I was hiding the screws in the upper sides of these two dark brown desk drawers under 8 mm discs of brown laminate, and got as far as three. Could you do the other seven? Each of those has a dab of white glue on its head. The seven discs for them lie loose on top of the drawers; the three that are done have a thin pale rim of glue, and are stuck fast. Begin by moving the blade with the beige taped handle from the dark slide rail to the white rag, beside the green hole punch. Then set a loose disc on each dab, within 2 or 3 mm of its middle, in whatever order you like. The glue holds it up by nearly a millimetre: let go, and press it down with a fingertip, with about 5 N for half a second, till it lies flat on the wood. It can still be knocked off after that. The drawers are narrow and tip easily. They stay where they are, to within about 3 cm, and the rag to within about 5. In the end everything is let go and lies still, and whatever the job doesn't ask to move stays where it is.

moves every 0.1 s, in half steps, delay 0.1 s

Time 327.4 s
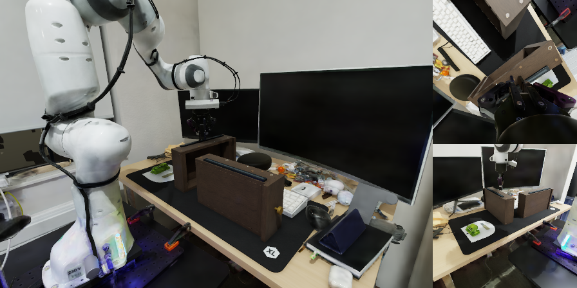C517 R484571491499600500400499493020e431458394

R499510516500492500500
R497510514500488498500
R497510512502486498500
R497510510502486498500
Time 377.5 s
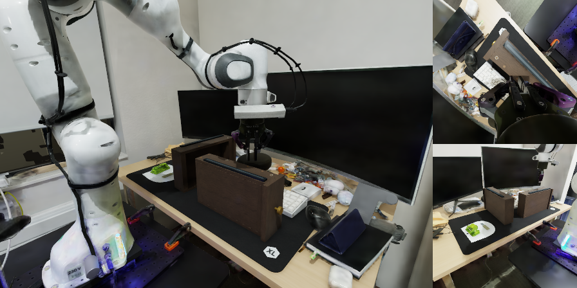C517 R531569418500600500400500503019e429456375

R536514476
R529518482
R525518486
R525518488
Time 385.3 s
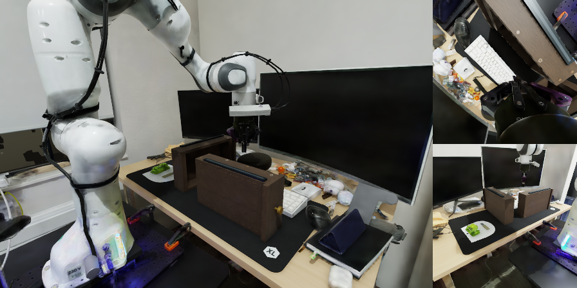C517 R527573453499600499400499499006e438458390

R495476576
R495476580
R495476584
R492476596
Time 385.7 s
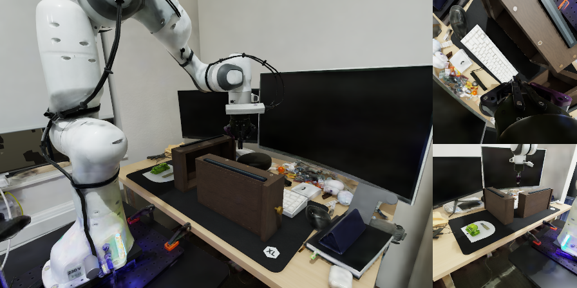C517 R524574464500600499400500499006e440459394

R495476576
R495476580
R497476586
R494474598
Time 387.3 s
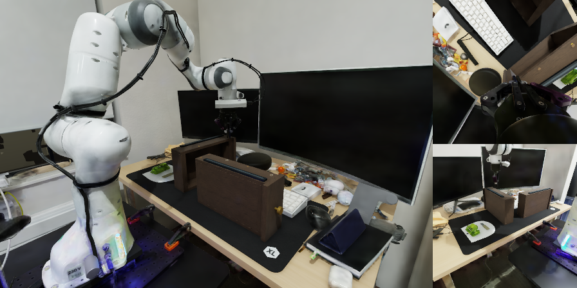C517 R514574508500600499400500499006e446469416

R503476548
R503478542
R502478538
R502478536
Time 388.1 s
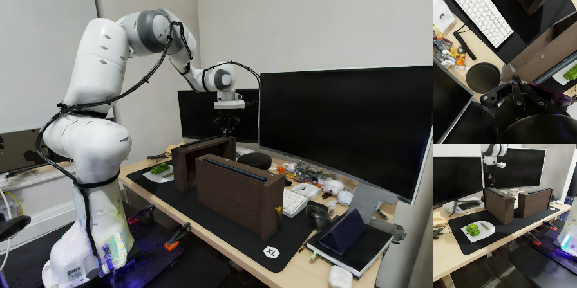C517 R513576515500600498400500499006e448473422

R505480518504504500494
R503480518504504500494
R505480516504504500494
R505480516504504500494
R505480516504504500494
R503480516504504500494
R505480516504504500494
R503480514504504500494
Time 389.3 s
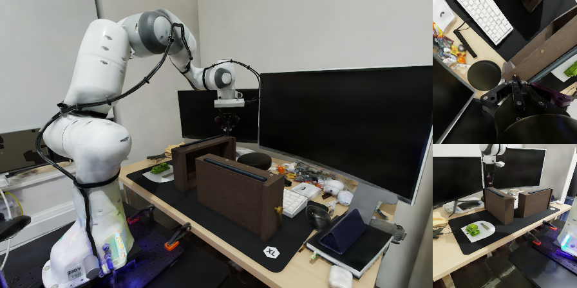C517 R514574518500600500400500501006e448473423

R498500496
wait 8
R498506498
R498512498
R498514498
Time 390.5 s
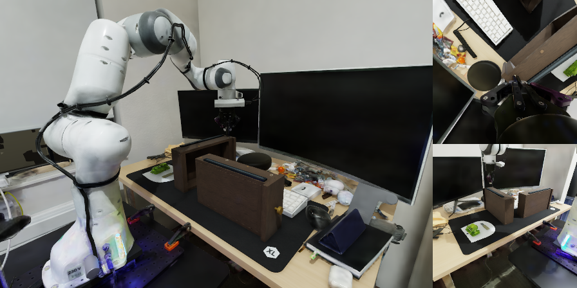C517 R514574518500600500400500501006e448473422

R500512498
R502510500
R502508502
R504506504
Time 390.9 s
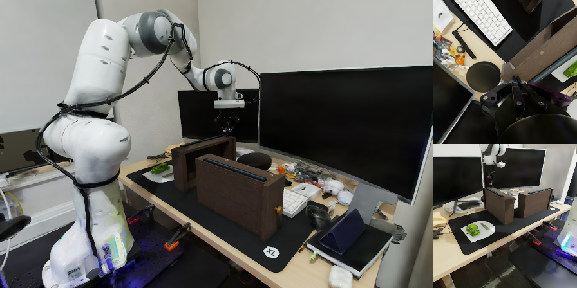C517 R513575517499600499400499501006e448473422

R504506504
R504506504
R504504504
R504504504
R504504504
R504502504
hold
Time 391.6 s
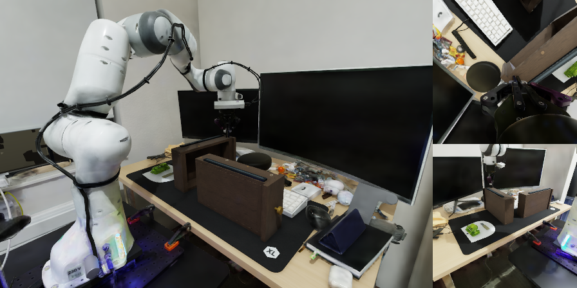C517 R514576517500600500400500501006e448474422

hold
hold
R500494500500500500514
R500490500500500500509
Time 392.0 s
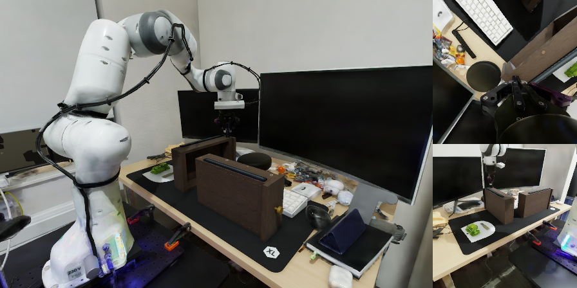C517 R514576518500600500400500501006e449474423

R500490500500500500508
R500490500
R500490500
R500490500
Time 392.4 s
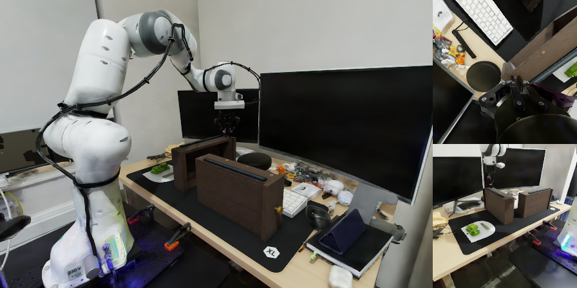C517 R514576518500600500400500501015e449474423

R500490500
R500492498
R498494498
R498496496
R496498496
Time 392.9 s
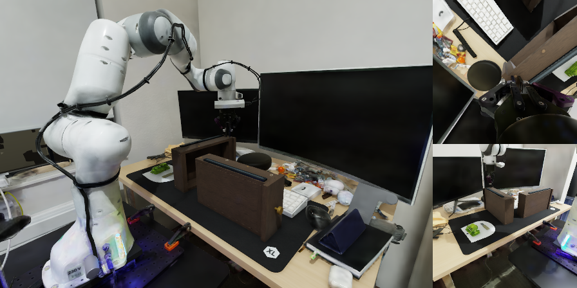C517 R514575518500600501400500501015e448474422

R496500496
R496500496
R496500496
R498500496
hold
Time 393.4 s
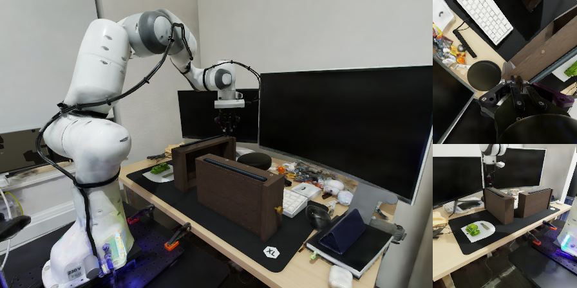C517 R514575518500600500400500501015e448473422

hold
hold
hold
R500500500500500500485
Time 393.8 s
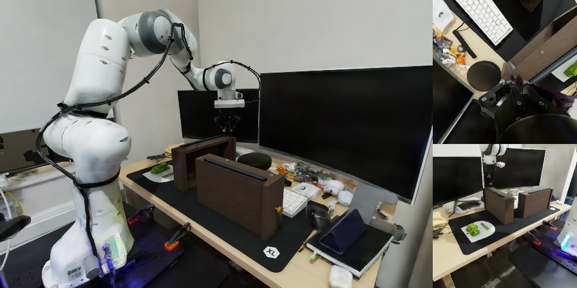C517 R514575518500600500400500501015e448473422

R500500500500500500485
R500500500500500500489
hold
hold
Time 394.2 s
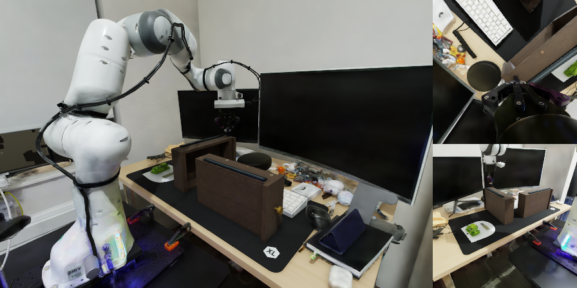C517 R514575518500600500400500501000e448473422

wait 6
R500516500
R500532500498500502500
R500532500
R502530500
R502524502
R502522502
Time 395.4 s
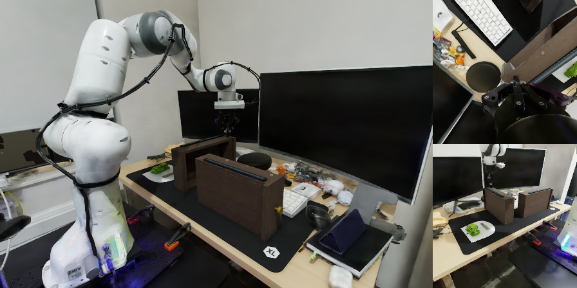C517 R514576517499600499400499501000e449474423

R502524502
R502524502
R502506502
R502488502
R502474502
R502460502
R502456502502500500520
R502456504502500498520
R500462502502500498516
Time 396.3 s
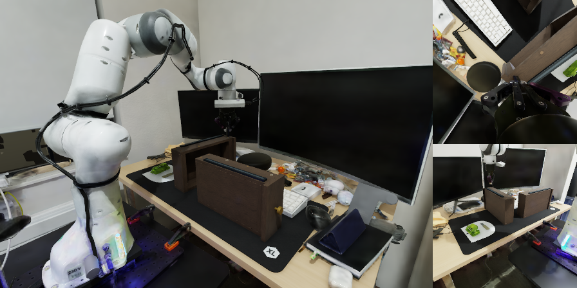C517 R514574517499600499400499501008e449474423

R498468500502500500507
R498472498
R496474498
R496474498
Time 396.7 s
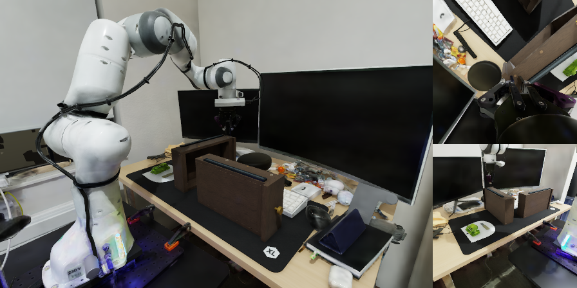C517 R514573518499600500400499501020e449473422

R496474500
R496476500
R498482500
R498492500
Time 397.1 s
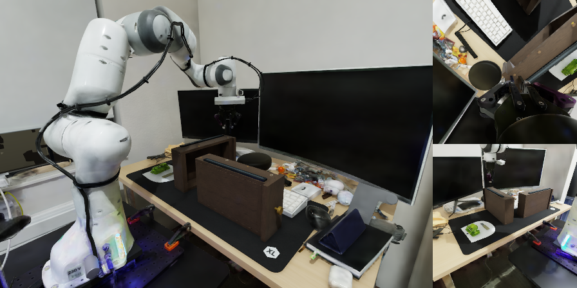C517 R514571517499600500400499502020e448473422

hold
R500504500
R500506500
R500506500
R500506500
R500506500
R500506500
R502504500
R502504500
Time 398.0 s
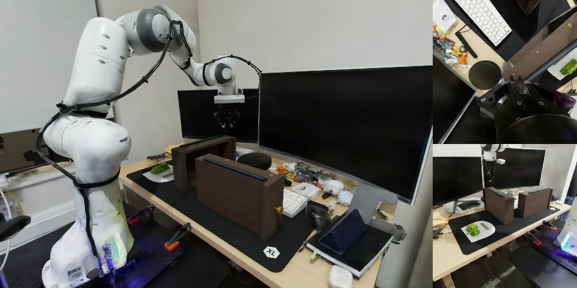C517 R514570517499600500400499501020e448472421

hold
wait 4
R485500491
R467500478
R442498462
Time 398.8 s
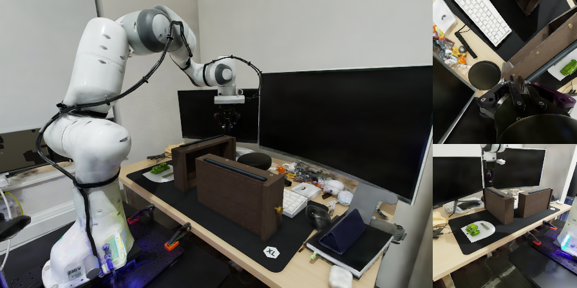C517 R513571517498600499400498501020e448472421

R425494449
R421488445
R418486437502502494500
R416488433502504494500
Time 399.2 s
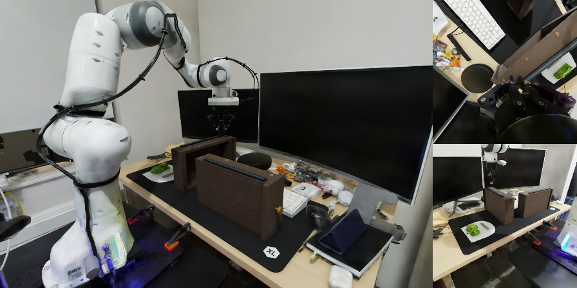C517 R504572512497600499400497499020e444468416

R414490429502504494500
R435492442502504492500
R437492442502504492500
R436492440500504492500
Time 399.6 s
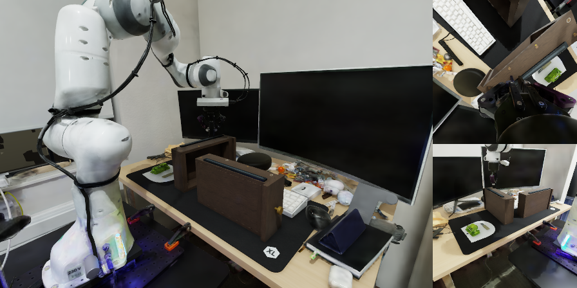C517 R493571505496600499400496499020e438463408

R428494435500504492500
R445492447501504490500
R441492444503504490500
R437492442503504490500
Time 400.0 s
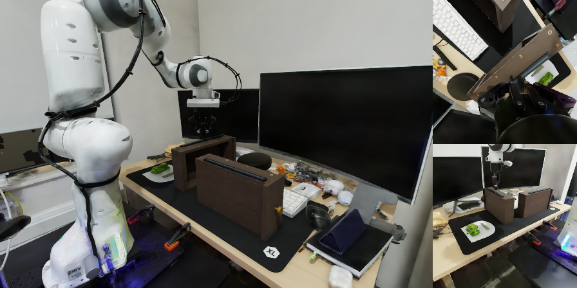C517 R483571498495600499400495500020e433459400

R430494436503504490500
R447492449503502490500
R445492447503502490500
R441492444503504490500
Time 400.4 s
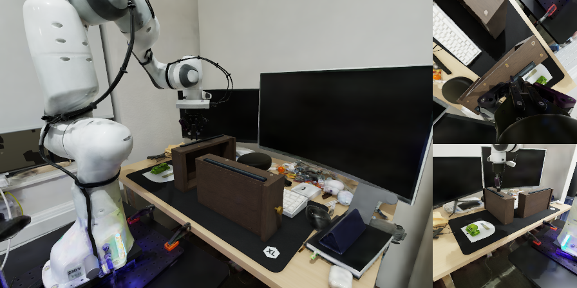C517 R473571492496600499400496500020e429457393

R436494440502504492500
R451494453502504492500
R457492455504504492500
R460492461504504492500
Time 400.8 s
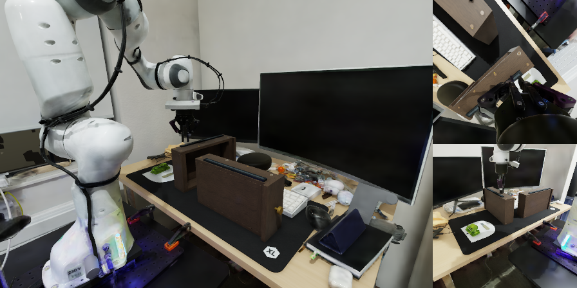C517 R464571485496600498400496500020e424456385

R462494464504504492500
R468494470504504492500
R472498474504504492500
R477502479504504494500
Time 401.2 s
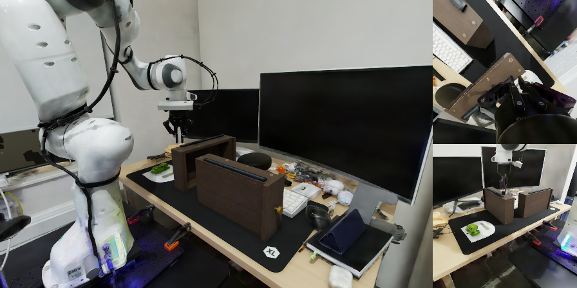C517 R459571481497600498400497500020e422456379

R481504483504504494500
R485504485504504494500
R487506489504504494500
R491508491504504494500
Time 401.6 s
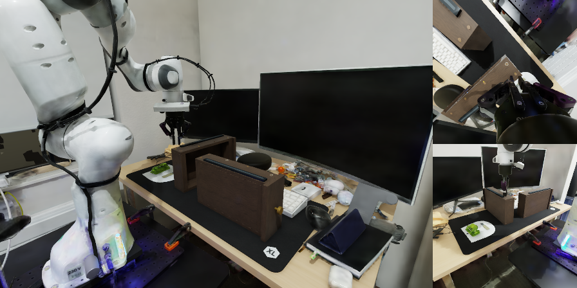C517 R456572478497600498400497499020e420456377

R492506494504504494500
R496506496504504494500
R498504498504504496500
R498502500504504496500
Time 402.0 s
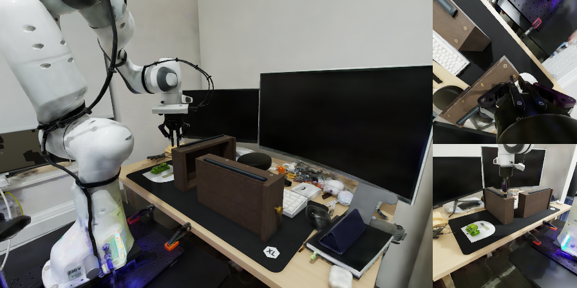C517 R455574477498600498400498499020e420456377

R498500500504504496500
R500498502504504496500
R500498502504504496500
R500496502504504496500
R500496502504504496500
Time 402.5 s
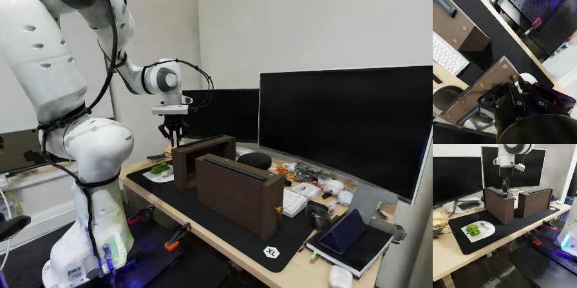C517 R455574477498600499400498500020e420456376

R498496500
R500496498
R502498496
R504498496
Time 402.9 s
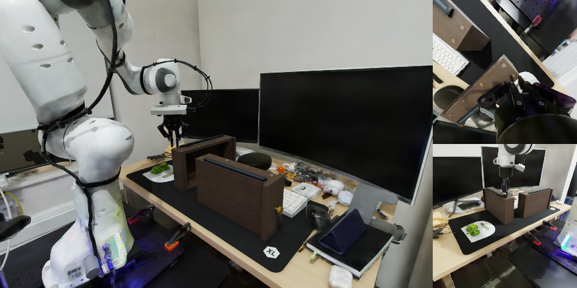C517 R454574478498600500400498501020e420456376

R506500496
R504500498
hold
hold
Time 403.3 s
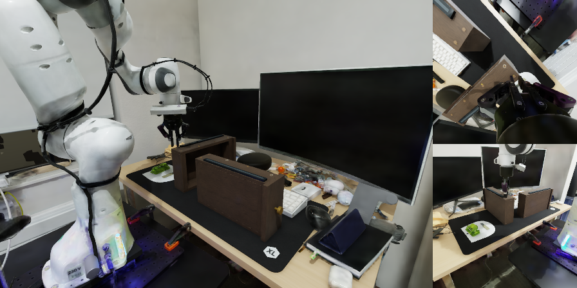C517 R455574477499600500400499501020e419456375

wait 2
R502508500
R502514500
R502518500
R502520502
R502516502
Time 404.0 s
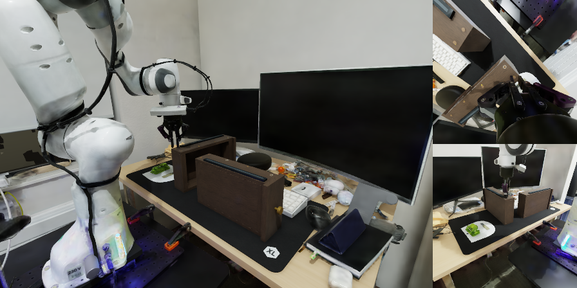C517 R455575477500600501400500501020e420456375

R502514504
R502510504
R502508504
R502508504
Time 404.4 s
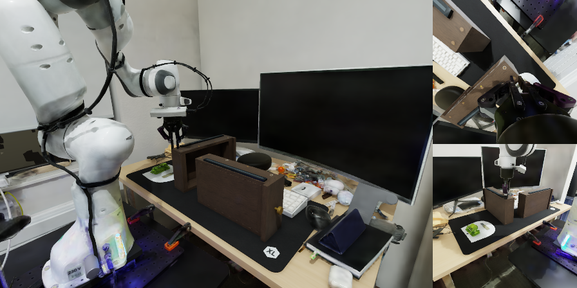C517 R455576477500600501400500501020e420456375

R502506504
R502506504
R502504504
R502502504
R502502504
R502502504
R502502504
R502502504
hold
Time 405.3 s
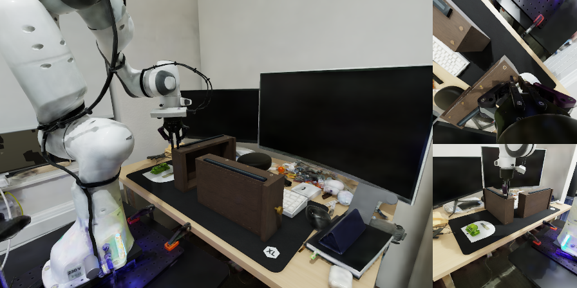C517 R455576477499600501400499501020e420456376

hold
hold
hold
R500502496
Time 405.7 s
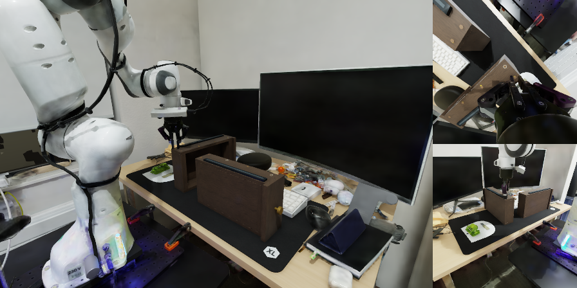C517 R455576478499600501400499501020e420456376

R500502496
R500502496498500500480
R500502496498500500480
R498502496498500500484
R496502496498500500494
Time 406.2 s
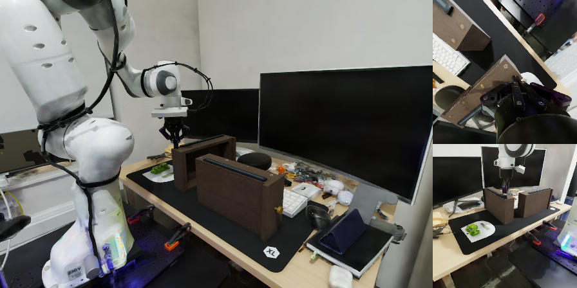C517 R455576478500600501400500501006e420456377

R496502496498500500494
R496502496498500500494
R496502496
R496502496
R496502496
R496502496
R496490496
R496478496
R498478496
R502476498
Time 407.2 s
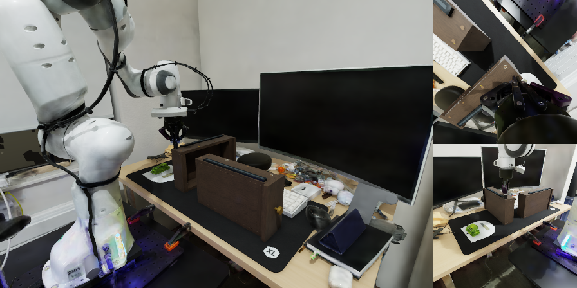C517 R455576477500600499400500501006e420456377

R504478500
R506480502
R506480502
R506480502
R506480502
R506480502
R506482502
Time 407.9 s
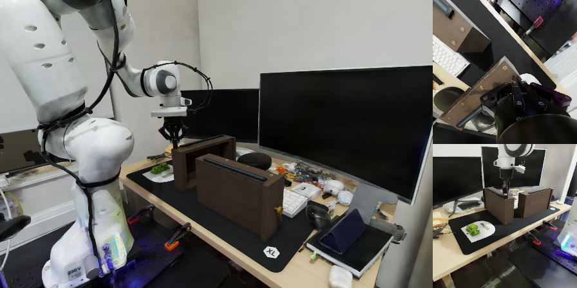C517 R455576477500600498400500501006e420456377

R506482504
R504484502
R502490500
R500496500
